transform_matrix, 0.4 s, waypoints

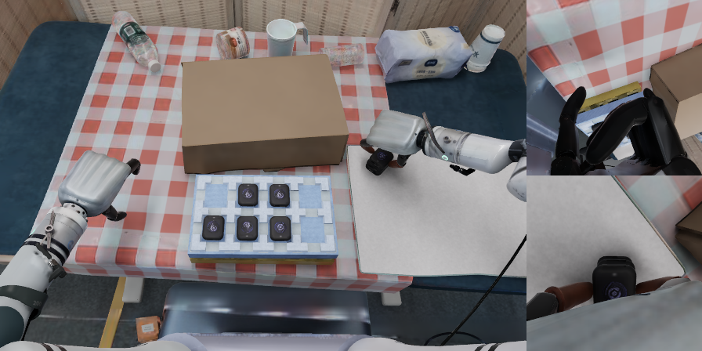R 456 -266 47, -1 0 -100, 68 73 0, 39, tips -5 90 127, -14 123 156, -17 76 90, -33 82 79, -47 83 64. L 327 260 107, 16 -45 -88, 94 -20 27, 74, tips 30 82 134, 44 144 144, 33 86 79, 49 84 69, 60 88 52. Camera 13 15 723, 50 -2 -87, 0 -100 2
right matrix: -0.735 0.678 -0.005 0.456 0.678 0.735 0.000 -0.266 0.004 -0.004 -1.000 0.047; gripper: 0.039; thumb: -0.005 0.090 0.127; index: -0.014 0.123 0.156; middle: -0.017 0.076 0.090; ring: -0.033 0.082 0.079; little: -0.047 0.083 0.064
left matrix: 0.295 0.942 0.159 0.327 0.872 -0.197 -0.449 0.260 -0.392 0.271 -0.879 0.107; gripper: 0.074; thumb: 0.030 0.082 0.134; index: 0.044 0.144 0.144; middle: 0.033 0.086 0.079; ring: 0.049 0.084 0.069; little: 0.060 0.088 0.052

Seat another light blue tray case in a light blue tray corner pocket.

right matrix: -0.777 0.629 0.001 0.450 0.629 0.777 0.002 -0.233 0.001 0.002 -1.000 0.113; gripper: 0.020
left matrix: 0.295 0.942 0.160 0.327 0.872 -0.197 -0.449 0.260 -0.391 0.272 -0.879 0.107; index: 0.044 0.145 0.144
